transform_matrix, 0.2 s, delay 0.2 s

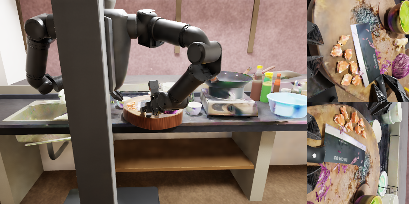R 179 -230 87, 86 19 -47, 21 -98 0, 49. L 328 -57 112, -20 -69 -70, -96 28 0, 18. Camera -950 -219 518, 95 -3 -32, -4 -100 0
right matrix: 0.456 0.213 0.864 0.179 0.097 -0.977 0.190 -0.230 0.885 -0.002 -0.466 0.087; gripper: 0.049
left matrix: -0.195 -0.961 -0.198 0.328 -0.668 0.278 -0.690 -0.057 0.718 -0.002 -0.696 0.112; gripper: 0.018

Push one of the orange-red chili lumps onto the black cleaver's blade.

right matrix: 0.455 0.223 0.862 0.182 0.102 -0.975 0.199 -0.230 0.885 -0.003 -0.466 0.087; gripper: 0.000
left matrix: -0.196 -0.961 -0.196 0.329 -0.668 0.277 -0.690 -0.058 0.717 -0.004 -0.697 0.112
